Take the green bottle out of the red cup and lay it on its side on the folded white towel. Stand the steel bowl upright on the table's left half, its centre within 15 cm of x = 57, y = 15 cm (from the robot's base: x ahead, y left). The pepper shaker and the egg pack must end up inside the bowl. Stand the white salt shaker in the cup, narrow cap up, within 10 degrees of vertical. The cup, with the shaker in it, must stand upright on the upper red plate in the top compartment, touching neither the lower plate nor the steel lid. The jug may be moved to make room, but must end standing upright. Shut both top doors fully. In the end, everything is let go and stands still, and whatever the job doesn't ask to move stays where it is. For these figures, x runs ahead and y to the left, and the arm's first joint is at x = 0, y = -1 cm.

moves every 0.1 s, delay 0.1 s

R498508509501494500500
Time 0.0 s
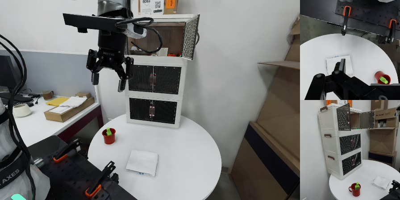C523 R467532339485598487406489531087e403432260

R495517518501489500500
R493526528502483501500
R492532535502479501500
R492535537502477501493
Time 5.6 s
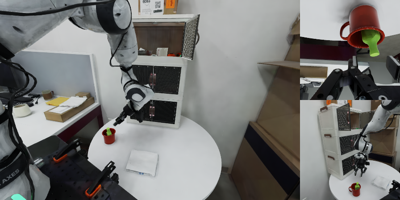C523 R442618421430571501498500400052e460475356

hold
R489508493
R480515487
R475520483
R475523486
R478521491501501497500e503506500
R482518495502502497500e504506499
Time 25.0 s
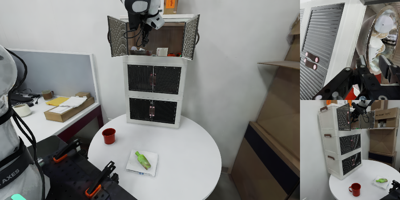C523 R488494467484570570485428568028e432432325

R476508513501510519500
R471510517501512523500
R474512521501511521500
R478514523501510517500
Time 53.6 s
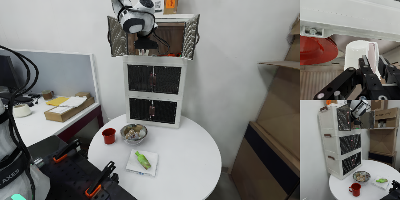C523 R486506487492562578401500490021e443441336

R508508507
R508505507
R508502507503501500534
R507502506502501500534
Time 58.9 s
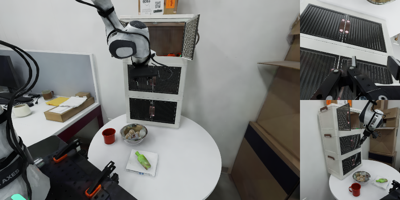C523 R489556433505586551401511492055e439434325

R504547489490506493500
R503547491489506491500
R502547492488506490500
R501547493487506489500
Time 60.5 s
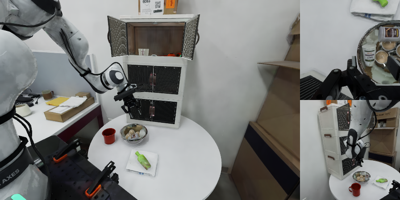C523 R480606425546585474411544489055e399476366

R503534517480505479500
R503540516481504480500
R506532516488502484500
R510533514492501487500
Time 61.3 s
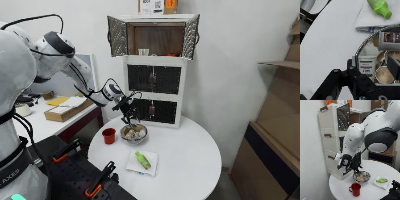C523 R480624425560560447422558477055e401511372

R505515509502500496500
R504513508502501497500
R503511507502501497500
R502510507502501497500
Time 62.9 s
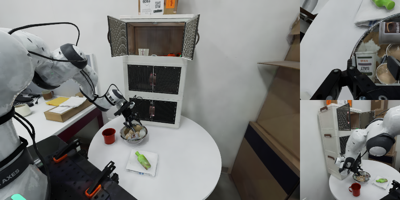C523 R483632425562558447424561477055e410519372

hold
hold
hold
R507506497498498499500
R513510494496496497500
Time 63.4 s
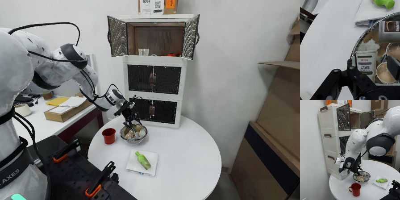C523 R483632426562557447425562478055e410519372

R512510495496497497500
R512511494497497498500
R512509495498498498500e510508499
R509505497e510502500
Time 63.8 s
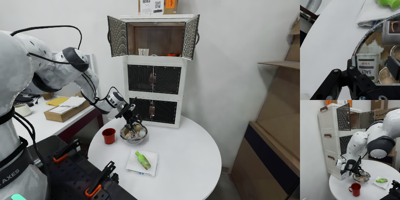C523 R486635423565554447426563474055e412522372

R508505497
R507505497
R507504497
R504503498
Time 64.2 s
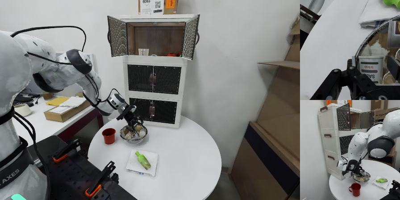C523 R489637422566553447428563473055e414523372

R504504497
R504505496e507497501
R506506495e509497501
R506506494
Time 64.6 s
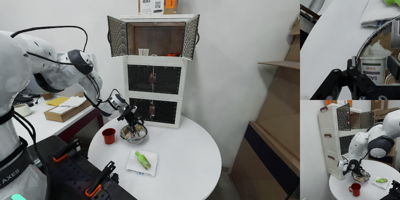C523 R490638421566553447428564473055e415523372

R504503497
hold
R498498500
R497498500
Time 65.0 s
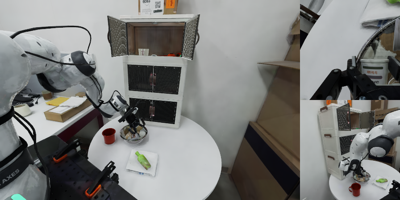C523 R492640420566553447428564473055e417523372

R497498500
R498497499
R499497499
R500498498
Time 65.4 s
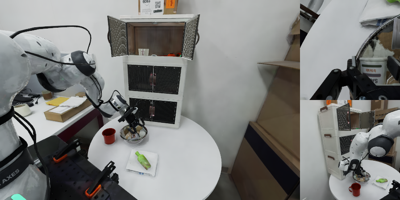C523 R491639421566553447428564473055e417523372

R500499497
R500499497
R500500497
hold
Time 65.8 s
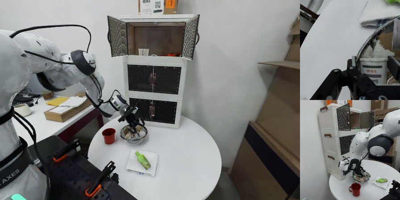C523 R492639420566553447427563474055e417522372

hold
hold
hold
hold
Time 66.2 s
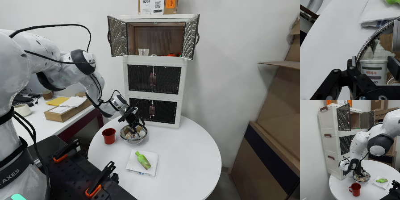C523 R492639420566554447427563474055e417522372

R500499501499499500460
R500499501499499500460
R500499500499500500460
R501499500500500500460
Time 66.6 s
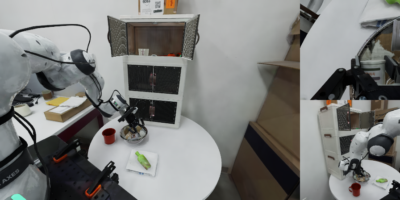C523 R491639420566553447427563473044e417522372

R501500500500500500460
R501500500500500500460
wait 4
R497487502
R494474505
R490460508
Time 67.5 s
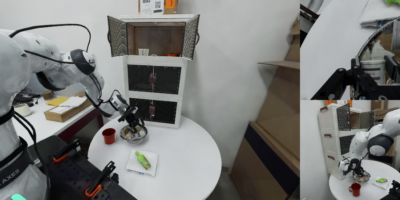C523 R491638420566553447427563473044e417521372

R487450510
R491451505501499506490
R497454500503498512490
R508469493506497518490e513426498
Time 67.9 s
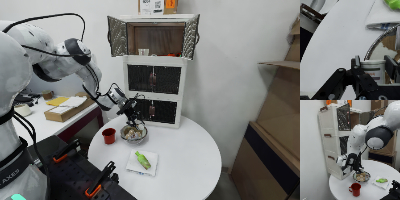C523 R489627425566556449426562473044e414511373

R516481487508496523490
R519492483510496527490
R519497482511496528490
R517497484511496529490
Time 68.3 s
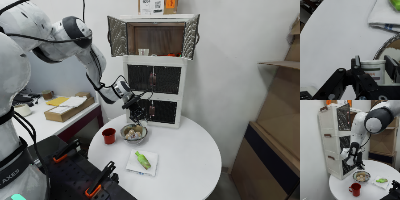C523 R496621423553573458415546474044e422492372

R515497487511495529490
R513496490512496529490
R513496493513496529490
R514497494514496528490
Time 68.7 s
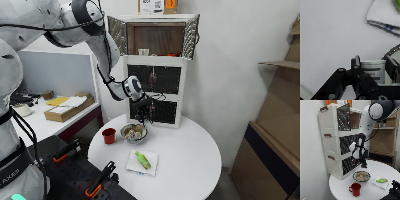C523 R502621419536587467408527472044e435482368

R515498495514496527490
R516500496516496526490
R517501497518496525490
R517503498520496523490
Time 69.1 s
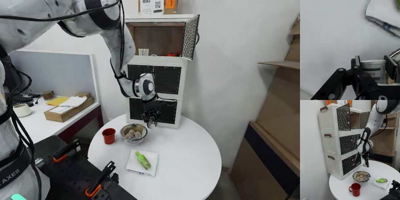C523 R507621416513597479405506469044e452476360

R517505498522496521490
R516507499523496519490
R515509500525497517490
R515511501526498515490
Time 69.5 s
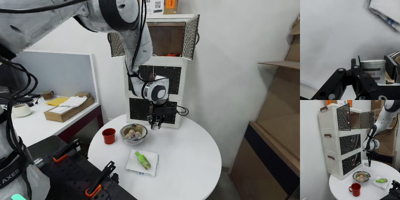C523 R513623414490599502408492462044e471476347

R515515502527498513490
R515518503528499512490
R515520504529500511490
R515521504529501510490
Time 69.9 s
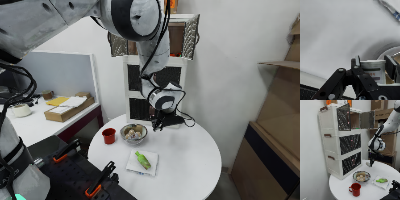C523 R515625413478595522411490456044e483480334

R517521504530502510490
R518521505530502510490
R521521506530502510490
R524525508530503509490
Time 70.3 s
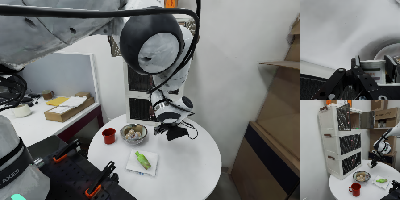C523 R517630412467581548413494451044e495494315

R523530508529503510490
R521532508523503509490
R519534508519504508490
R517534508513504506490
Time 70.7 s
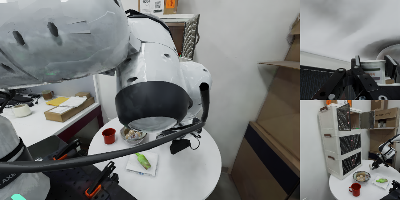C523 R519636411462568563414499449044e499509303

R514532508509504504490e492545509
R513524506506503503490e493529512
R512522505504503503490
R512521502502502502490
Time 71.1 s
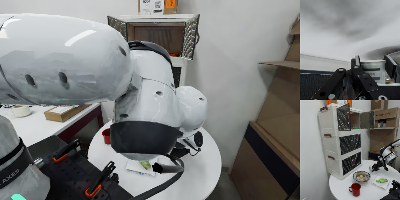C523 R520644413461561569413500450044e497521303

R511522500
R510520498
R509520497e494512517
R508519497e494510518
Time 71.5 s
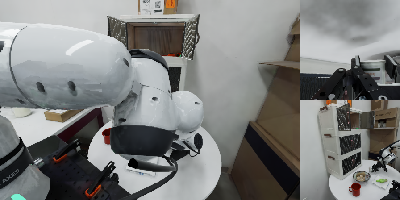C523 R521647414461561569413501450044e497524305

R509519497
R509517498
R509516498
R509515497
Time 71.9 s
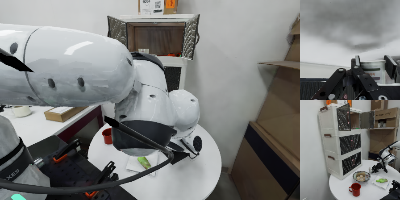C523 R521650414461561569413500450044e496525308

R508514496e495509512
R508512496e496508511
R508510496
R508507497
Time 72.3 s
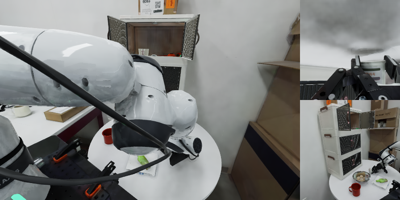C523 R521652414461560569413500451044e495526310

R508506496
R507505496
R505505498
R503504499
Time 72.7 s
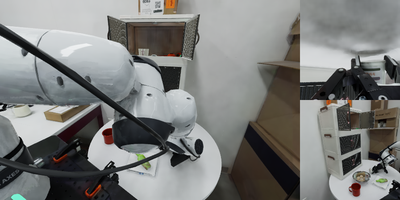C523 R523653413461560570413500451044e495526311

R500503501
hold
hold
hold
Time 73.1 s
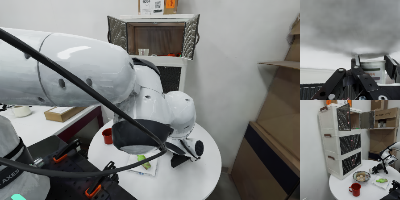C523 R523654414461560570413500451044e494527312

hold
hold
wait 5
R500498499500500500515
R500498499500500500515
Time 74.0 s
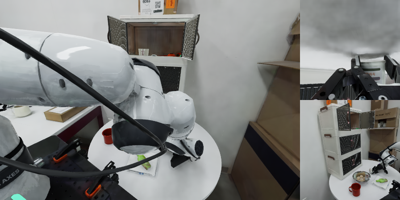C523 R523654414461560570413500451044e494528312

R500498499500500500515
R500498499500500500509
hold
hold
